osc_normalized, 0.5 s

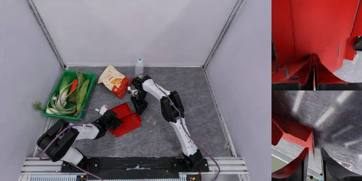R 312 -21 27, -34 28 -90, 42 -81 -41, 21. L 258 92 16, 65 -32 -69, 37 -66 65, 0. Camera -160 16 981, 56 -2 -83, 0 -100 2

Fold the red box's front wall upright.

[-0.001, -0.007, -0.004, -0.001, -0.003, 0.000, 1.00, 0.002, 0.003, 0.000, 0.000, 0.000, 0.000, 1.00]
